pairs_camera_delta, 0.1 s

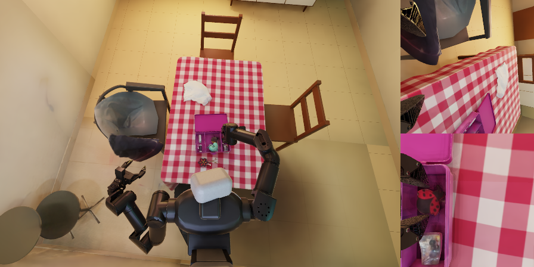R 196 39 1411, -2 33 94, 5 94 -33, 46. L -412 197 1159, 30 -52 80, 93 35 -12, 92. Camera 1368, 1 -33 -94

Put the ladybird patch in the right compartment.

R: position x=-1 y=+0 z=+1 rotation rx=+0.1 ry=+0.0 rz=-0.2 grip=-19
